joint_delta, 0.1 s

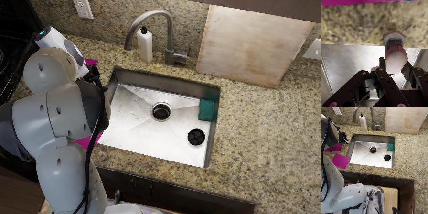R joints 17 24 7 -111 -26 124 134, 553 170 50, -1 -35 -94, 100 -5 1, 26. Camera -3 -165 1023, 46 5 -89, 12 -99 0

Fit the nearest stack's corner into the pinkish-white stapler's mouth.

R487425500400518519513474
